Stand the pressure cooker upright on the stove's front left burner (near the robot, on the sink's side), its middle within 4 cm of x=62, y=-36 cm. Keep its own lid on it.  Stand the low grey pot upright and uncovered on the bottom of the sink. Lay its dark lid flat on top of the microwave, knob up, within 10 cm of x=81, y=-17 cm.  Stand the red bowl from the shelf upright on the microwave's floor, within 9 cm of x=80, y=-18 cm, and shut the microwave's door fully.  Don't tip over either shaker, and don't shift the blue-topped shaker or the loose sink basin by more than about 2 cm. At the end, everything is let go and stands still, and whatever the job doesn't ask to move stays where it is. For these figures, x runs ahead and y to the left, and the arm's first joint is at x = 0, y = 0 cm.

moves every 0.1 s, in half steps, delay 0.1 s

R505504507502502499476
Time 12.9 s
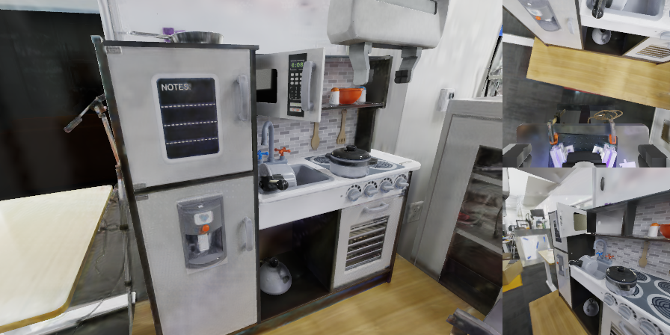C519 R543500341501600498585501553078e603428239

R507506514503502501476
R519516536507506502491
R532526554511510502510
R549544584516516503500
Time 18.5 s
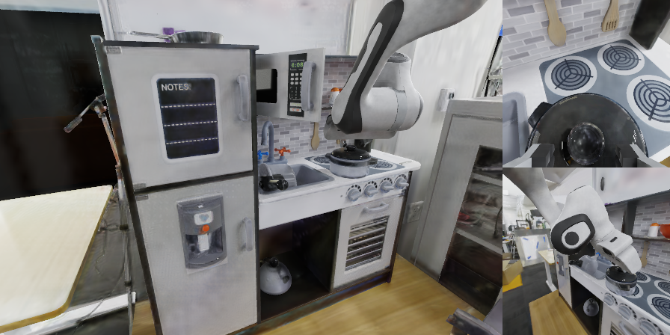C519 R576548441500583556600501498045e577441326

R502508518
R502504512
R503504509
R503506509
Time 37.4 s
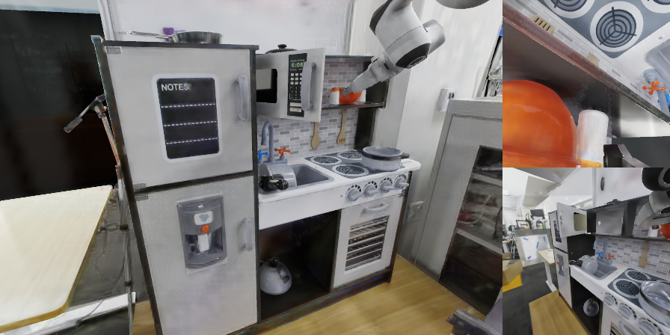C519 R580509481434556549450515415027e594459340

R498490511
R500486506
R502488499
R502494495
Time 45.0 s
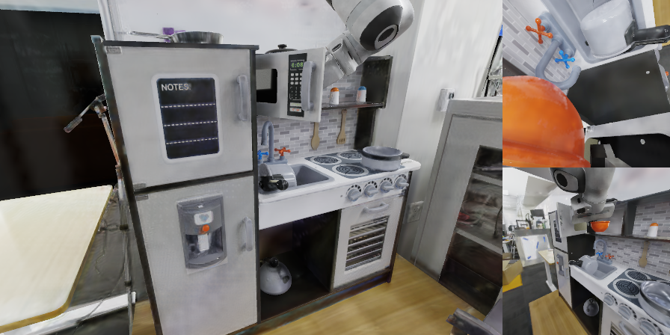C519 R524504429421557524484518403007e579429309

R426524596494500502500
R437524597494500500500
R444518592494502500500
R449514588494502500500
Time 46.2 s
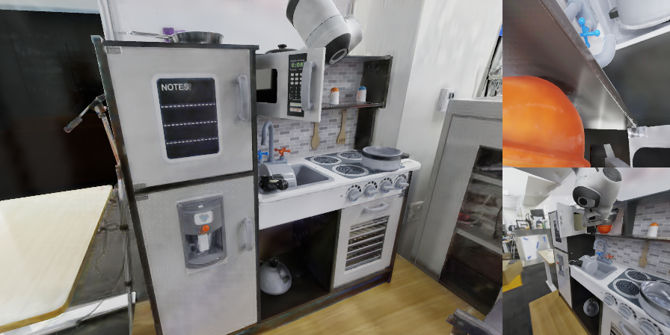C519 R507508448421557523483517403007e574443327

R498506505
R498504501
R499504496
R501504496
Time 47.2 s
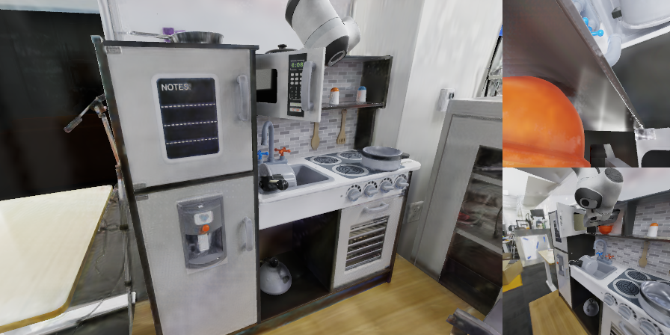C519 R507508450421557523483516403007e573444328

R501504496
R501504496
R501504496
R501504496
R501504496
R501504496
R501502496
R501502497
R501502497
R501502497500500500522
R501502497500500500522
R502500499502500499517
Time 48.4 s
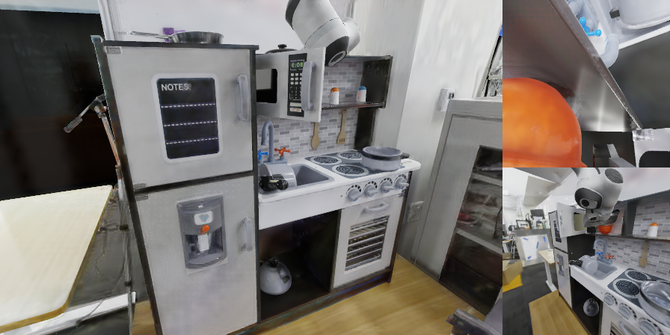C519 R507509449421557522484515402021e574444328

R502488506
R503484508
R501484508
R502480506504500505500
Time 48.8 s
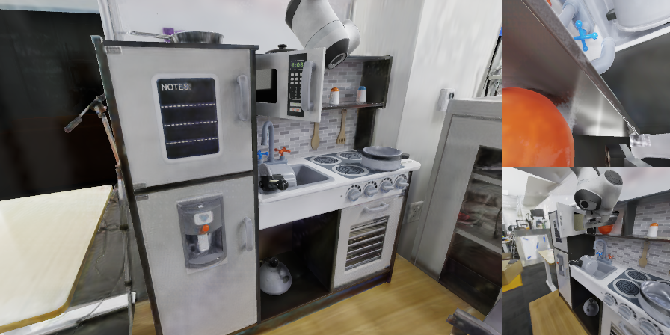C519 R507510449421557522484514402030e574444329

R501478504506498511500
R503470501506496521500
R502462499506494534500
R504458499506494540500
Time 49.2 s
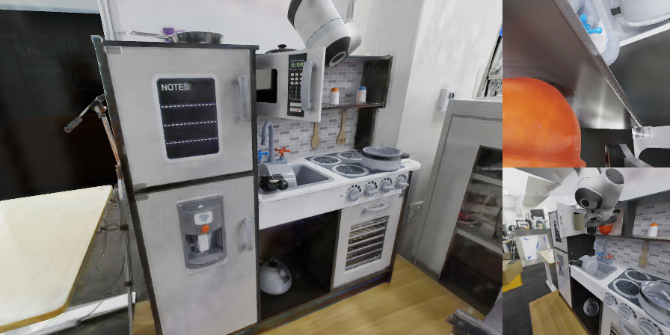C519 R507507449418553522484515403030e575444329

R506456498507494542500
R510468481506496534500
R515482465504498524500
R523494441503498514500
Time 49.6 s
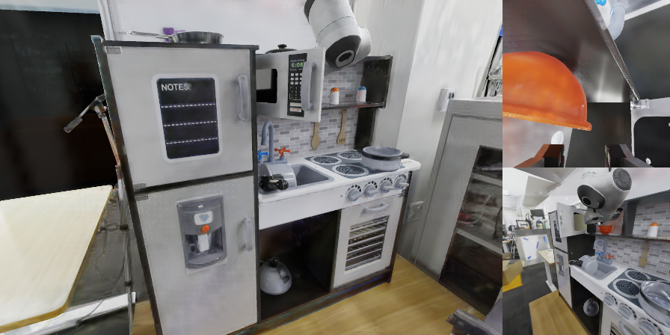C519 R509501449409537521484515403030e579444328

R533494420501500508500
R556488406
R574480397
R583466400498500488495
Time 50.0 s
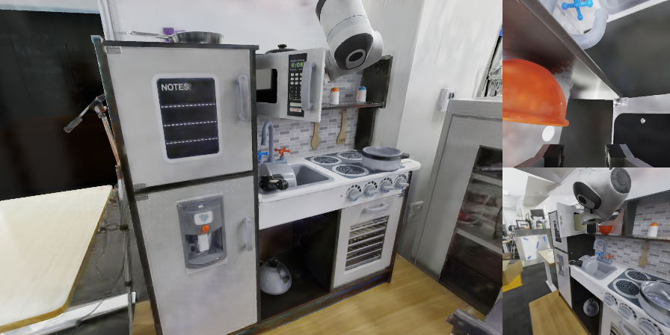C519 R513501442408533520485515402030e582439324

R583456405496498476495
R564442418490494455494
R545430431485492440494
R533414439479492425495
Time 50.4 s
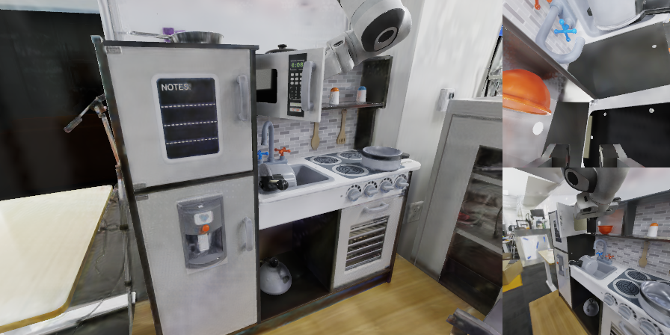C519 R525496431413546516490516402018e583431312

R525406444479492416494
R520406450481490418495
R516412456484490421495
R501432449491482429496
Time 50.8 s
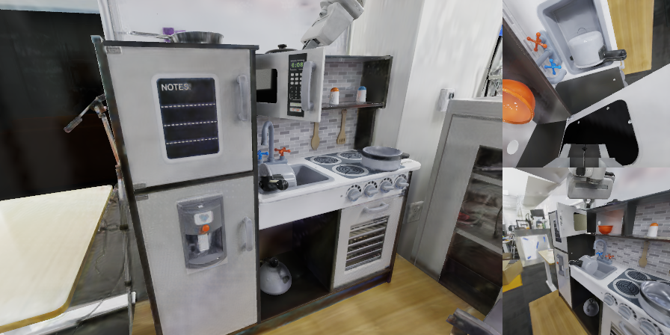C519 R529483421441581504504508400001e580426302

R485450441497474433500
R462470422506462439500
R444480408513454442500
R436486400515452448500
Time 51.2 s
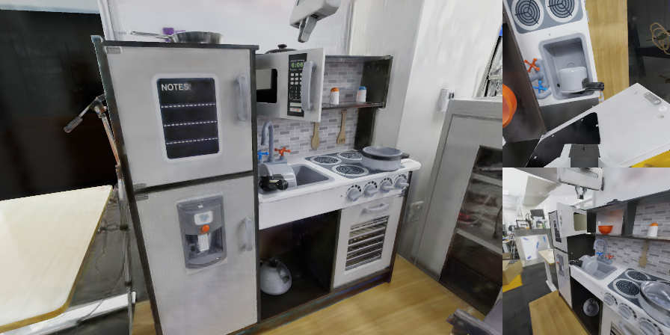C519 R526475411478598498526504404000e577425298

R437490395517450452507
R456504405517458458500
R471520419516464460500
R491548446519478465500
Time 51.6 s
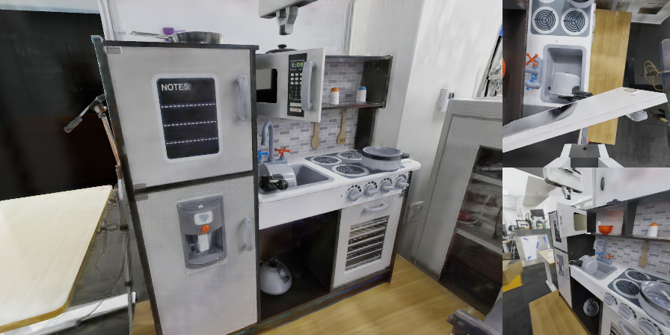C519 R515474398502600505548503412000e573423292

R504570469523488469500
R509570484520496478500
R510560488515502484500
R509534488510504492500
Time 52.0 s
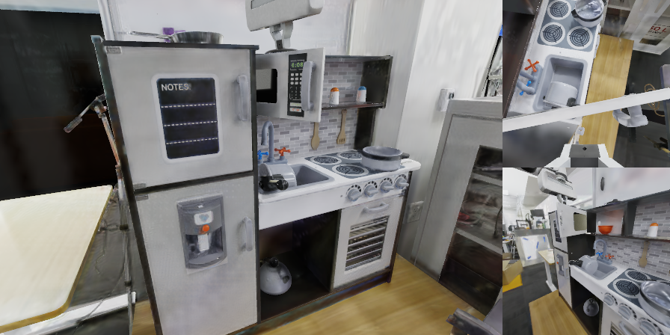C519 R515483396515598513554503416000e573422288

R507512489508506497500
R505500490506506500500
R503494490504506501500
R503496490504504501500
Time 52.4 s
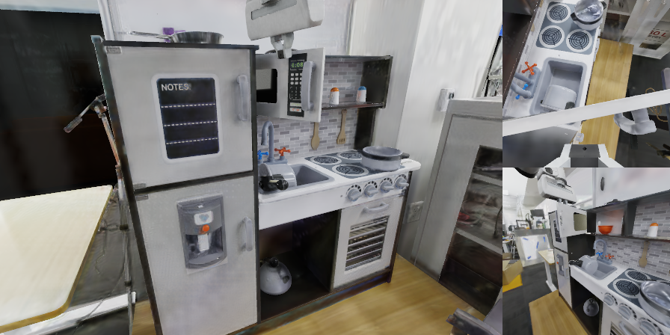C519 R516486395517597515554503416000e573422288

R503498490
R503500490
R502500493
R502500495
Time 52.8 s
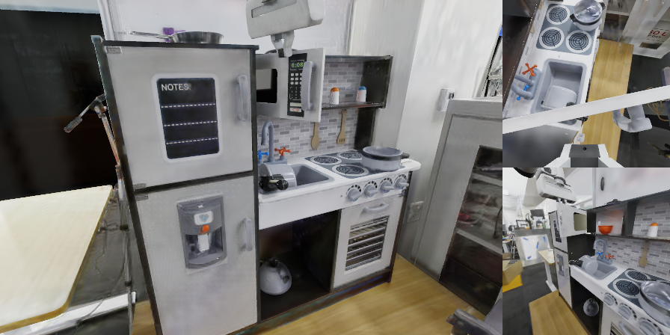C519 R516486394517597516553505415000e573422286

hold
hold
R499502504
R499502503
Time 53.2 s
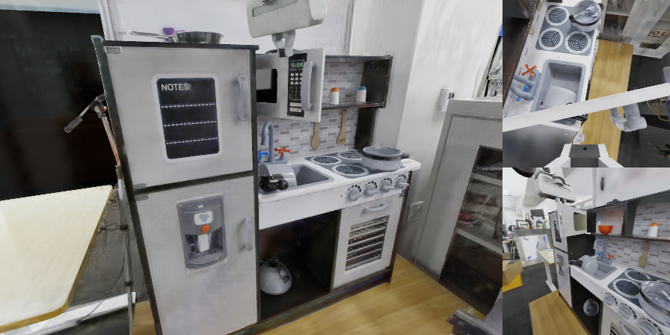C519 R516485394518597517553505415000e573421285

R497502503
R497502503
R497502503
hold
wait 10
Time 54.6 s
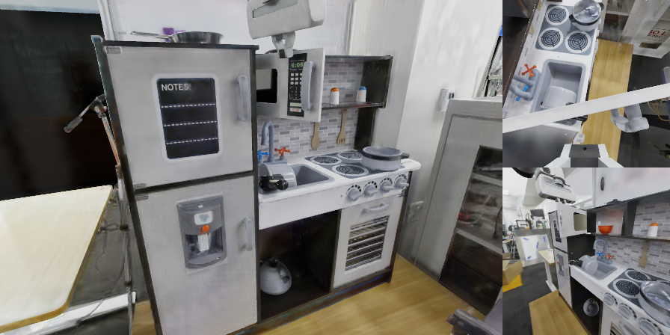C519 R516486394518597517553505415000e573422286

R498496501
R498496501
hold
hold
hold
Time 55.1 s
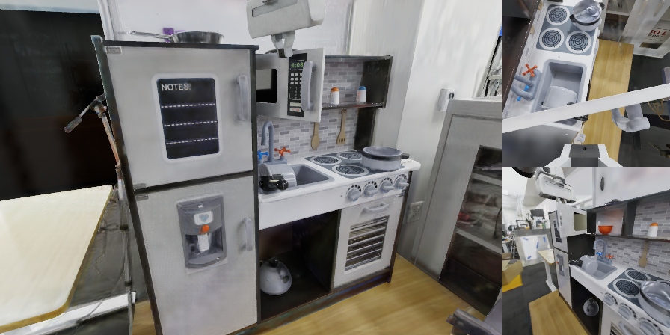C519 R516486394517597517553505415000e573422286

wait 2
R508500506499496498500
R515500514499492498500
R536500534503478497500
R556498554504466494500
R573500578506448494500
R584502593507436491500
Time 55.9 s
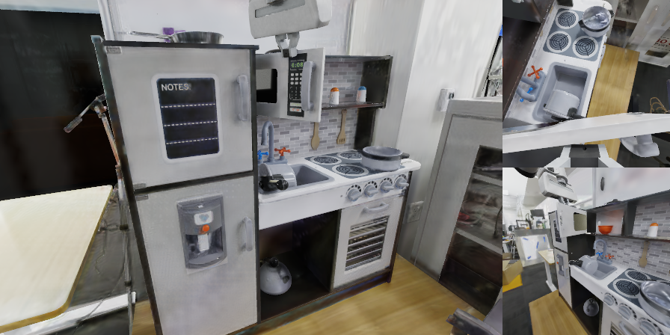C519 R521485400518596521565505424000e574422287

R581504601509428490500
R572504602511424490500
R556504603514422491500
R546504605514422491500
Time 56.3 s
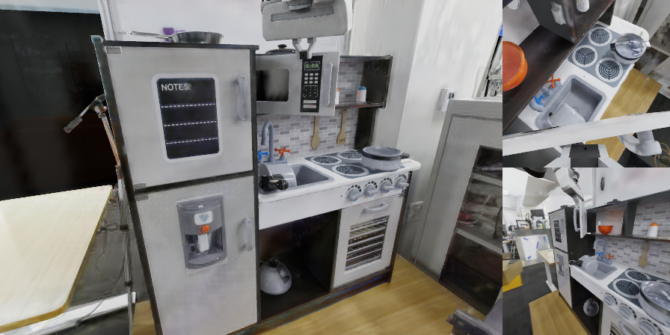C519 R532485416512594532589505454000e575423292

R533502609516422492500
R524500615515422495500
R513498619514424497500
R503498620515424499500
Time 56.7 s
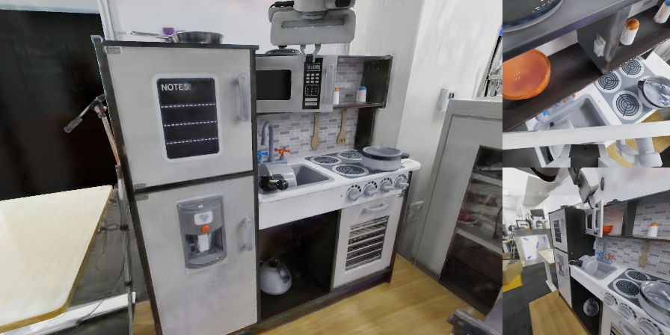C519 R536486430503591541599502488000e576425298

R495496610515432501500
R490496597514440503500
R486494579510454505500
R484492563508466506500
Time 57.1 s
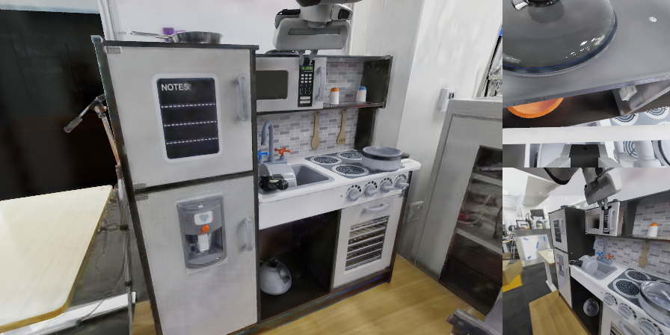C519 R536487445490588546597499523000e577429309

R486488550506476506500
R487488541505482507500
R490488527502488506500
R495488517502494506500
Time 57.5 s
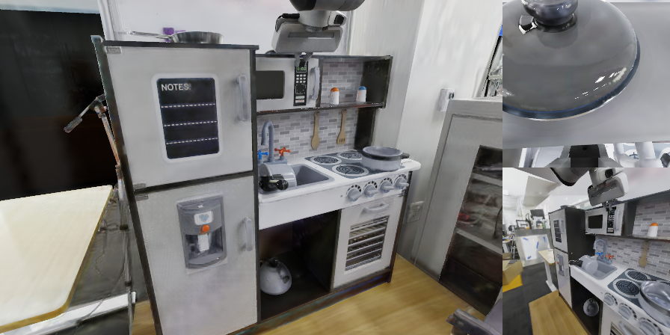C519 R534487451485588546594498534000e577433315

R495488517503496508500
R495488517503496508500
R495488517503496508500
R495488517503496509500
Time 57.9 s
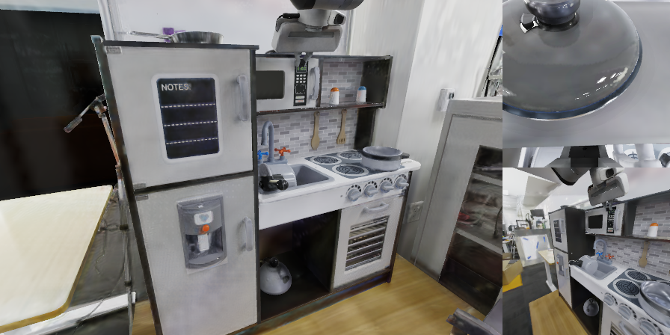C519 R534487451486588545593497535000e577433315

R495488517503498509500
R495488517503498509500
R498488507503498509500
R502488499503498509500
R510494473503496508500
R517498447502494506500
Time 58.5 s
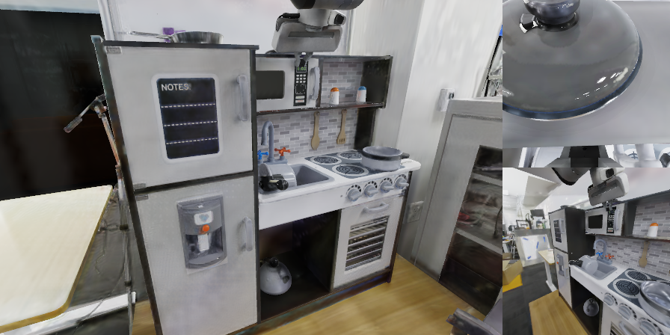C519 R534487451485588545593498535000e577433315

R517520417497490503540
R517540392492486501540
R509566371489480498540
R502584363488476496525
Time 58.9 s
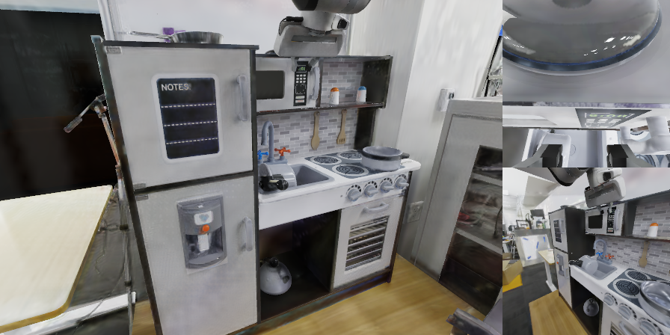C519 R534492445482589541591500541039e578431312

R492604358493474498512
R486618359498472501505
R484624359503472501500
R486626360504474501500
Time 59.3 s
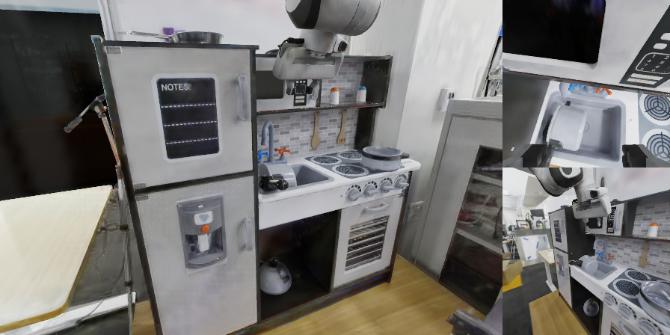C519 R530509428477591533584501554055e577428305

R488624364507476502500
R489620368507476502500
R492608382509488501500
R493598398510498503500
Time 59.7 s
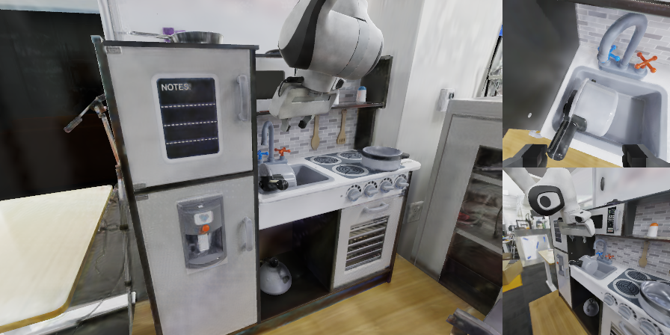C519 R523530410471591531576502565055e576427304

R495582425511518507500
R492574448510532509500
R494564466510544511500
R494558477509552514500
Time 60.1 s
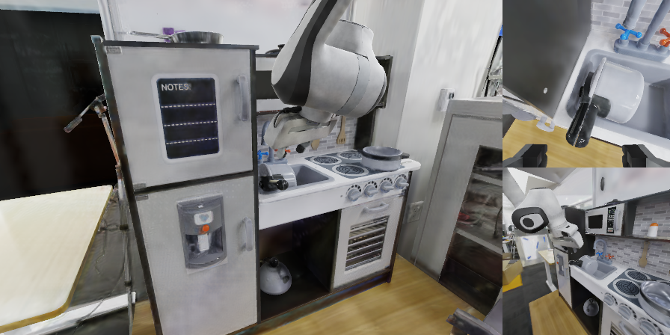C519 R520542399470588537579502561055e573428305

R496552482509552514500
R499546485508552512500
R505534490508542510500
R511524494506534506500
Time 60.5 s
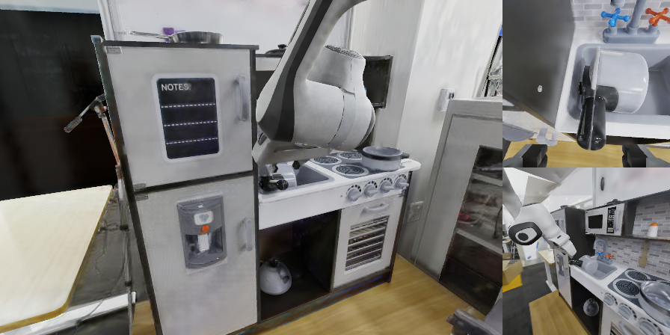C519 R516550396474585546591505542055e565432310

R515510501504524505500
R521502505503516503500
R522494507503512503500
R522494507503512501500
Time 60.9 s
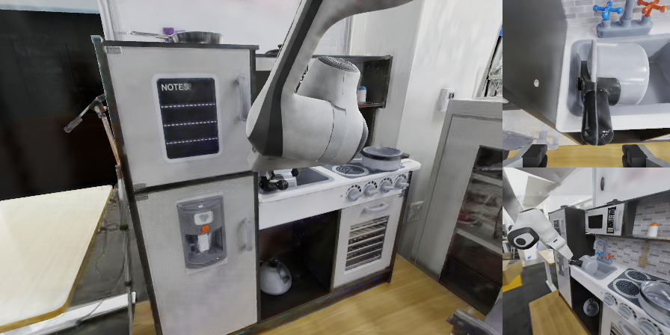C519 R515553395476584549594507535055e561434311

R522494507503510501500
R522494507503510501500
R516496503503508501500
R511496500
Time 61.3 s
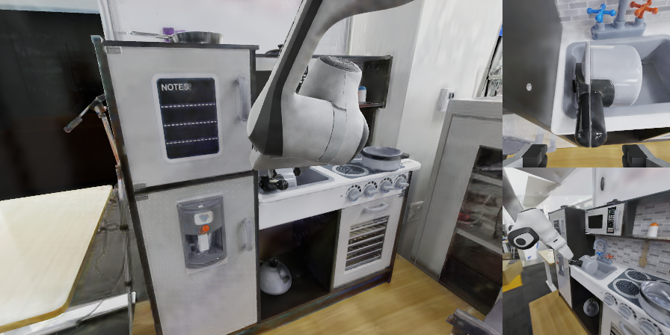C519 R516553396477583550595507532055e561434311

R506498498
R503500497
R502500495
R502500495
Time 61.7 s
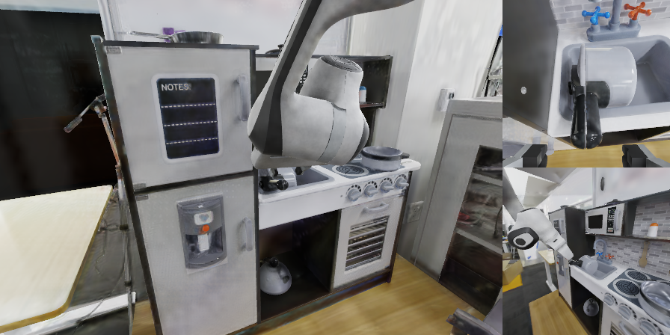C519 R517553396478583551595507530055e561434311

R502500495
R501500496
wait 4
R497504503499498498500
R496510508
R492528518497496497495
R487546530497494497495
R483558540497494497495
